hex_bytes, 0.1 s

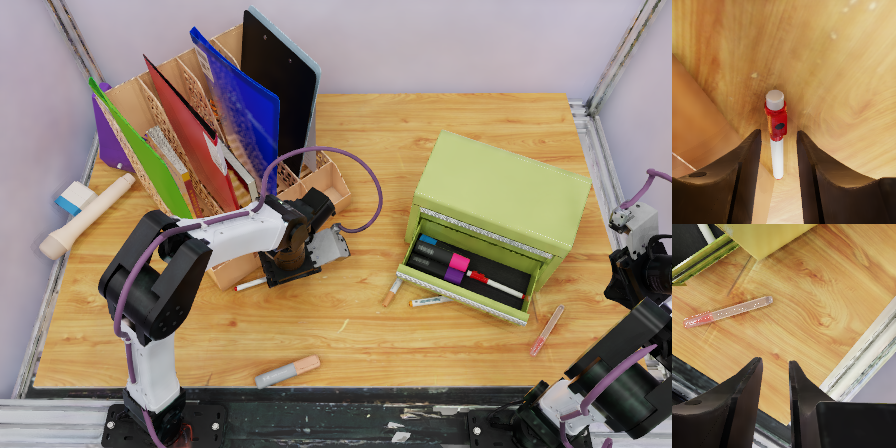R 455 825 366, -34 81 47, 82 1 57, 21. L -128 957 451, -4 99 16, 34 16 -93, 26. Camera 972, -1 86 51, 100 1 0

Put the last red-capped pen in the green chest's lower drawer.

800800800800800800C33800800800800800800B83
